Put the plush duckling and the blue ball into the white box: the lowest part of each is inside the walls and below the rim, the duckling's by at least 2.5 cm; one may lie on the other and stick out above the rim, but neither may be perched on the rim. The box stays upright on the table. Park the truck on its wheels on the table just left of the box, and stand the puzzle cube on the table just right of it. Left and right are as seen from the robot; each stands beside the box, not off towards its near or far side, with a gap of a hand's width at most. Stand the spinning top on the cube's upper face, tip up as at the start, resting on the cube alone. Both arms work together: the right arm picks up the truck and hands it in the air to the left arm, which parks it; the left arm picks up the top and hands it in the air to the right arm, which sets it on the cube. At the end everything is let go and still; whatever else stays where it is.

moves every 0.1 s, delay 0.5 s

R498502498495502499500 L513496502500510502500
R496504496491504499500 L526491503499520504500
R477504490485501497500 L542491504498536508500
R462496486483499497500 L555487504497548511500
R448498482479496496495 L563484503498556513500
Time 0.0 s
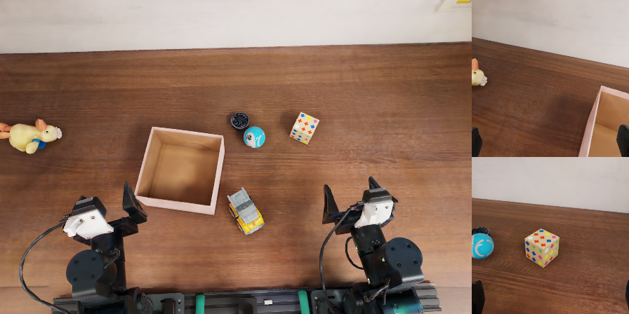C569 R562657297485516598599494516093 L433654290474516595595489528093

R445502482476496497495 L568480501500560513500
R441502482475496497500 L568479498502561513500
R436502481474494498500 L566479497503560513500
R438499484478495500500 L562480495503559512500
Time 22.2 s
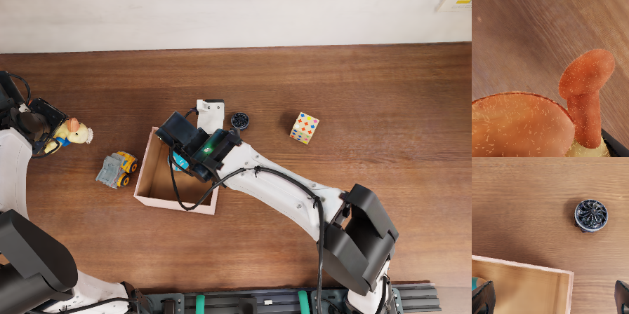C569 R493664329504576564600497499079 L394659331471582549561476576056

R572511510500517501500 L585504487504534503500
R565509507500515501500 L584506485504534503500
R546501503501511501500 L584505486505534503500
R532496501501507501500 L584505486506535503500
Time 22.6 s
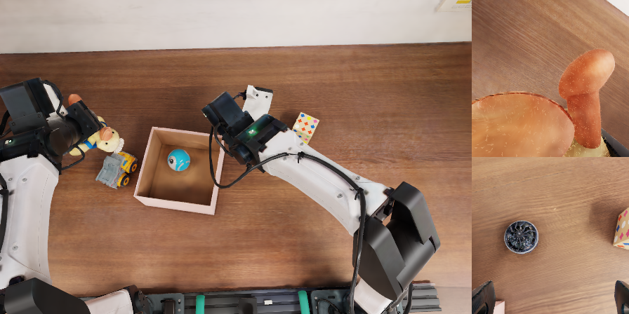C569 R516665335516577562597498477079 L419651328487578561584476548056

R517491500502504502500 L574525489503536503500
R511489499502502502500 L563546490500536504500
R508489498502501502500 L538561490499531504500
R508489498502501502500 L521569489499527504500
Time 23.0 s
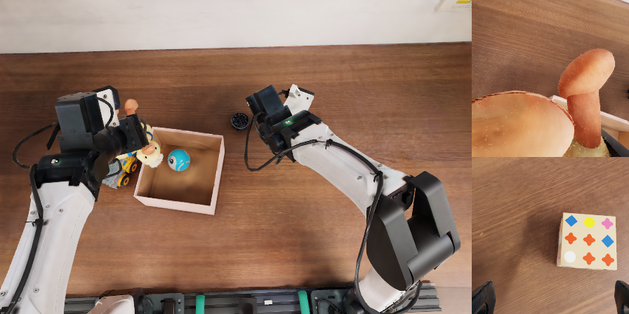C569 R539673339529578556591496458079 L447650325507574567597478513056

R508488498502501502500 L511563487498519502500
R507488498502501502500 L507558486496513501500
R505489499 L505544486495508500500
R502495499 L503534486494505500500
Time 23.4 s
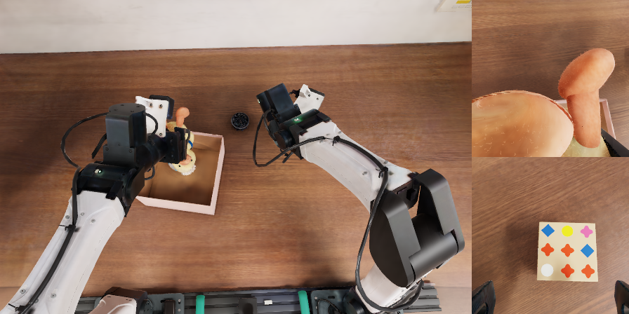C569 R543674340531578555589496455079 L470656324528569567596483477056

R502500498 L502521489496503499500
R501502498 L502515492496502499500
L502513493496502499500
L502511494496502499500
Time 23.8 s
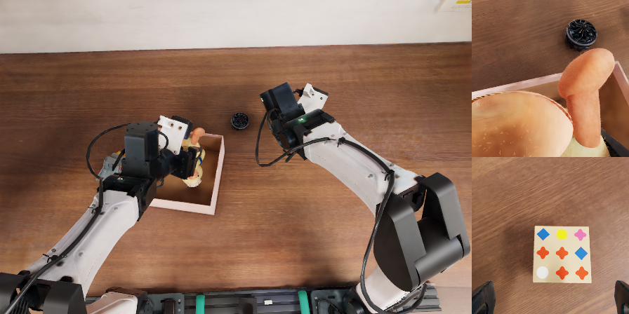C569 R544672340531577556589498454079 L473673323537569562591487460055

L502512493496502499500
L502511494496502499500
L501510494496502499527
L501507496498501499527
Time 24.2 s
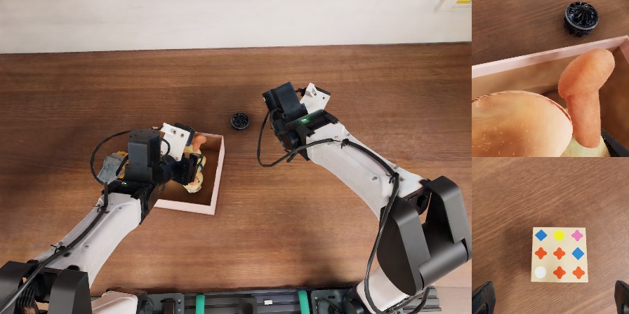C569 R545672339530577556589499454079 L474677321538570561590487459055

L500504497499501499514
L500502498
hold
hold
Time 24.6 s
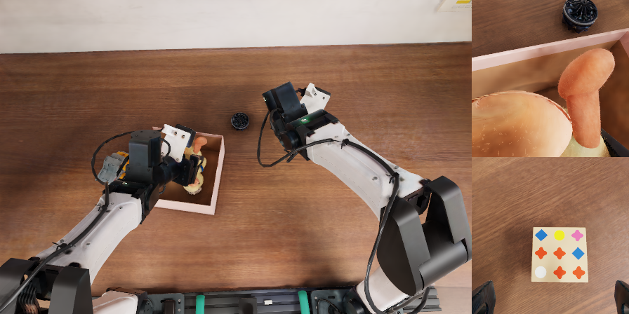C569 R545672339530578556589499454079 L474679320539570559590486458061

hold
hold
hold
hold
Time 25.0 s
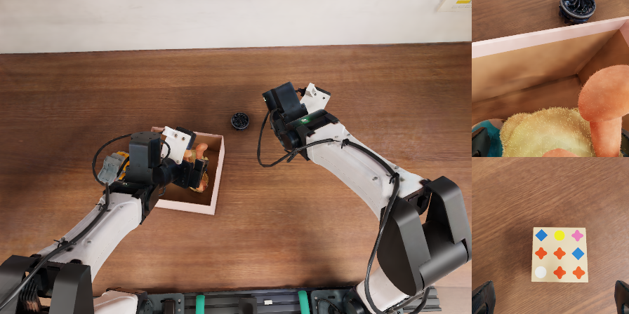C569 R545672339530577556589499454079 L474680319540571558589484457081

R502516504499500499500 L500476504503499500500
R504532509498500499500 L500453508506499499500
R509545513 L500435505505499500500
R513557512496500498500 L500423505505499500500
R513557508495500498500 L500426507505499500500
R511551505495500498500 L501432512506499499500
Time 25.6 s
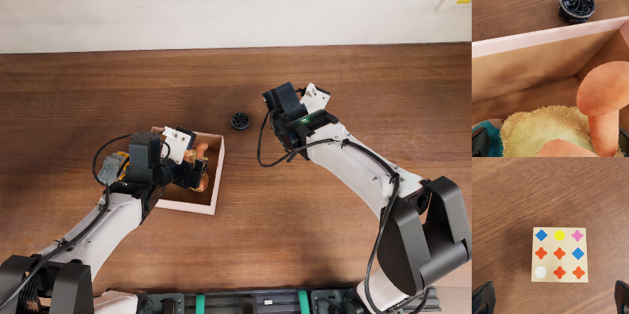C569 R545672340530577556589499454079 L474680319540571557589484457081

R507537502495499498500 L501452511506499499500
R505526499495499499500 L500467508506499499500
R502519498496499499500 L500479504504499500500
R501517498497500499500 L500481503504499500500
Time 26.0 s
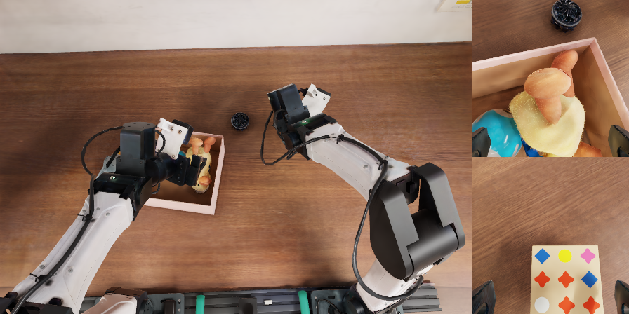C569 R548680345530575559588502453079 L474667317540574554589483457081

R500517498 L500480504505499499500
R500517498497500499500 L500480504505499499500
R500517498497500499492 L500482504504499500500
R500515497497500499492 L500488502
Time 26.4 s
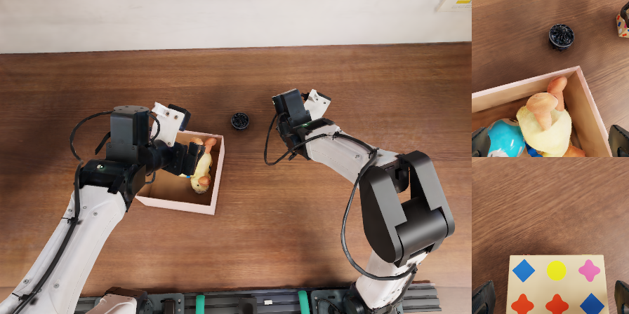C569 R550687347531576557588500453079 L474658319540573555589483457081

R500509498498500500484 L500495501
R500504499500500500484
R500501500500500501484
R500501499500500500484
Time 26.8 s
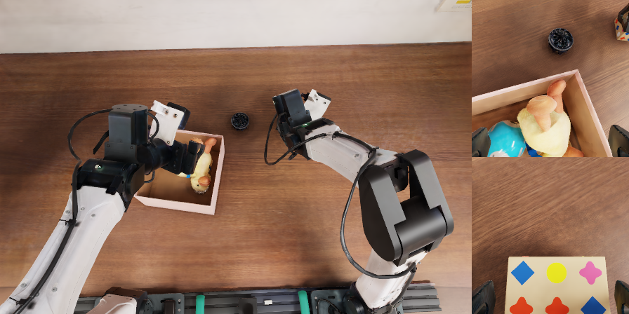C569 R550688347531576557588500453077 L474655319540572556589484457081

R500501500500500500484
R500501499500500500492
R500501500500500500492
R500501499499500500492
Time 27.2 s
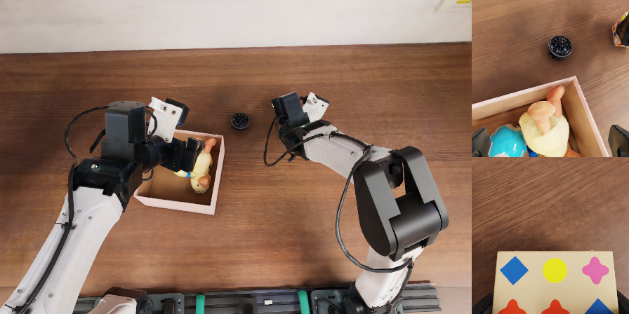C569 R550691346531577556588499453057 L474653320540571558589485457081

R498481501502496501490
R497461502504493502490
R484455491504486502490
R471450483505481502490
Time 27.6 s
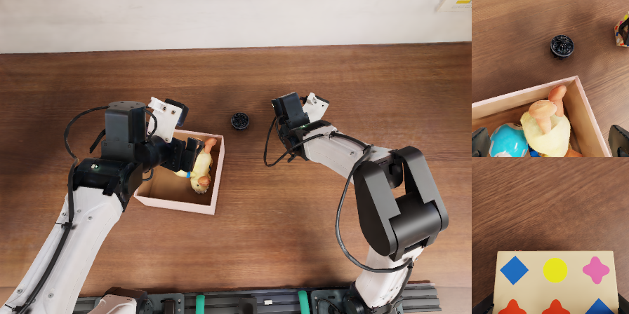C569 R550691346531577556588499453055 L474653320539571558589485458081

R457463468504477501490
R443478456502475500490
R437487449501474500490
R438486450502475501490
